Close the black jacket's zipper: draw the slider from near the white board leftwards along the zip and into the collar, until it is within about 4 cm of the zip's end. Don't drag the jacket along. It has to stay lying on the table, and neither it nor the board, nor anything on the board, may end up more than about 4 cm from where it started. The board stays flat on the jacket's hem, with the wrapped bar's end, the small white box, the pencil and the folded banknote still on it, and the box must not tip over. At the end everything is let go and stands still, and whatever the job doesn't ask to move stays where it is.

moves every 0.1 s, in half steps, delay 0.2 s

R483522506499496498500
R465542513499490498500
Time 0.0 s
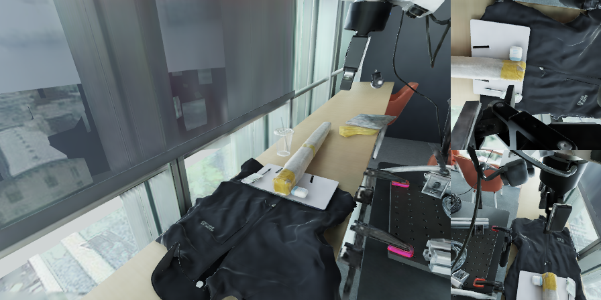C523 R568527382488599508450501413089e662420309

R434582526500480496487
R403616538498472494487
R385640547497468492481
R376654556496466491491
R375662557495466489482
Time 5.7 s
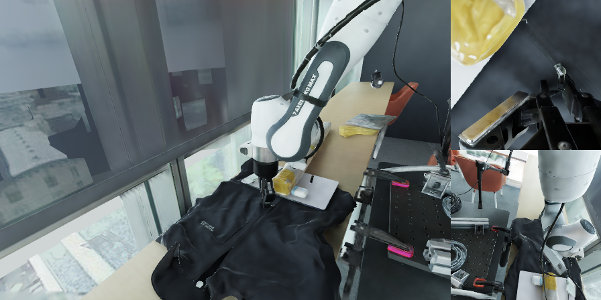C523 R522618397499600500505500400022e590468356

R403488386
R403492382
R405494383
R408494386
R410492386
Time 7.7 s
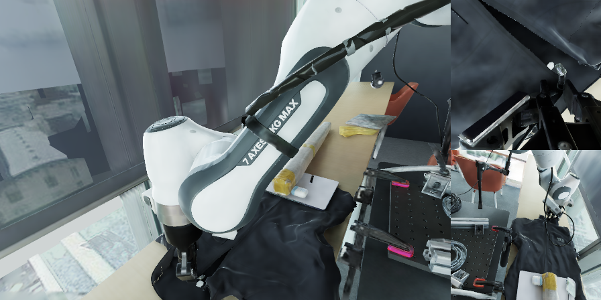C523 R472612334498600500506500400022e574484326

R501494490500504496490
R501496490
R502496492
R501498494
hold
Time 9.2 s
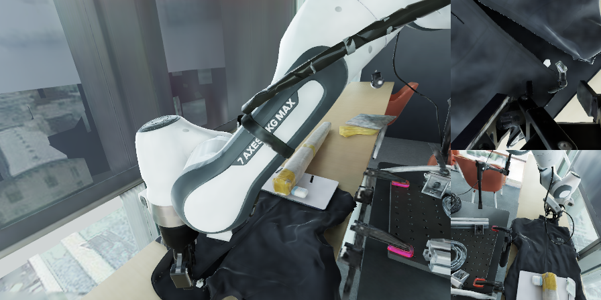C523 R471610334500600500503500400067e574483325

R512384497499496498518
R520398494501496497508
R526420493
R531454492
R532478494
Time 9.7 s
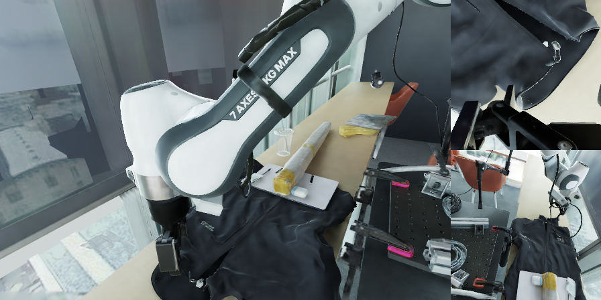C523 R468593334499600501503501400089e576476325

R528492496
R526496495
R522494498
R519494497
R518492498
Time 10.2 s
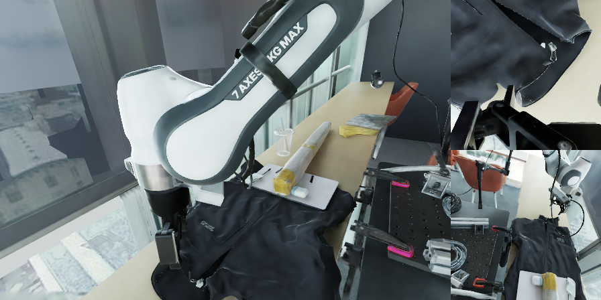C523 R470592334500600501503501400089e577473325

R515494497
R509498499
R503502498
R497504499
R496504500
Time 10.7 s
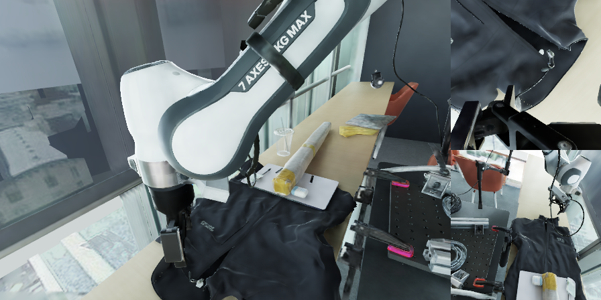C523 R473591333501600500503500400089e578471325

R493504500
R493502500
R494502502
R496502500
R496502500
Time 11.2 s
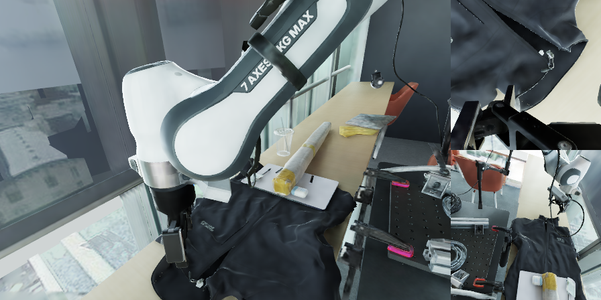C523 R472591333500600501505500400089e578470325

R496502500
R496502500
R497502499
R496502500
R496502500
R496502500
R496502500
R496502500
R497502499
R497504499
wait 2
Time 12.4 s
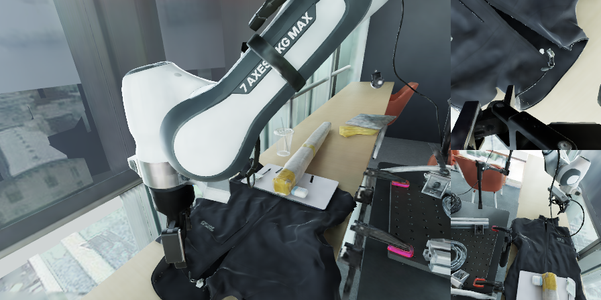C523 R472591333500600501505501400089e578471325

done
